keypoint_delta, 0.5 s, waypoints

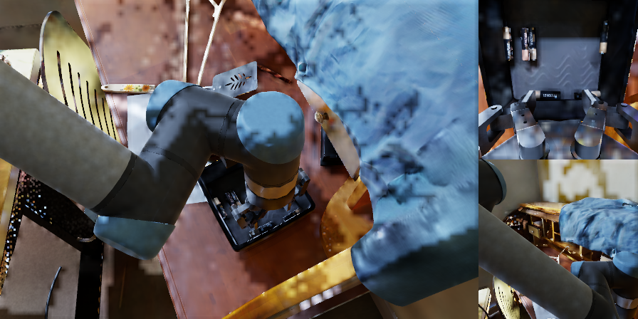R 55 647 226, 6 100 -2, 87 -5 49, 58. Camera 704, 0 89 46, 100 0 0

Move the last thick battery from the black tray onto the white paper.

R495493488490497502478505506
